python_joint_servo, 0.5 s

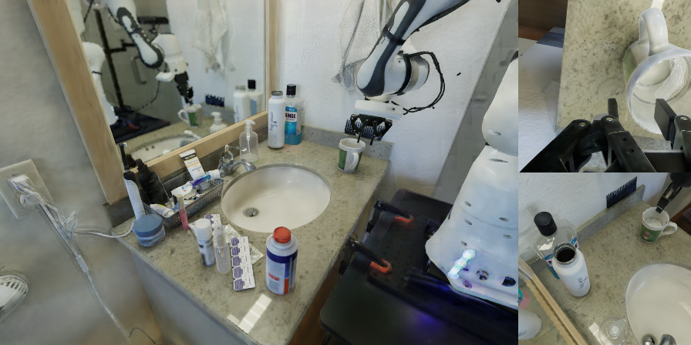R joints -16 5 -27 -150 -2 163 33, 348 -326 125, 9 -13 -99, 96 27 5, 40. Camera 93 582 499, 56 -66 -51, -77 -64 -1
arm.servo_j([-0.271, 0.085, -0.466, -2.613, -0.026, 2.853, 0.574])
arm.gripper.move(0.040)

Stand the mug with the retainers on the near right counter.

arm.servo_j([-0.280, -0.199, -0.441, -2.687, -0.246, 2.652, 0.781])
